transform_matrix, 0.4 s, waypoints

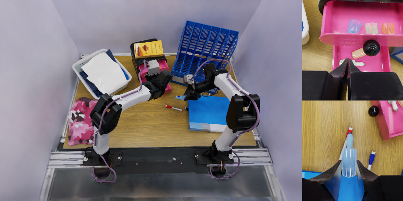R 318 -161 123, -1 81 -58, 100 2 0, 26. L 424 36 153, 89 23 -40, 27 -96 4, 0. Camera -164 42 953, 48 -1 -87, -1 -100 0
right matrix: -0.014 1.000 -0.015 0.318 0.583 0.020 0.812 -0.161 0.813 0.003 -0.583 0.123; gripper: 0.026
left matrix: 0.377 0.271 0.886 0.424 0.147 -0.962 0.232 0.036 0.914 0.043 -0.402 0.153; gripper: 0.000

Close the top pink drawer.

right matrix: -0.015 1.000 -0.014 0.318 0.583 0.020 0.812 -0.161 0.813 0.004 -0.583 0.124; gripper: 0.000
left matrix: 0.364 0.282 0.888 0.425 0.109 -0.959 0.260 0.042 0.925 0.002 -0.380 0.156
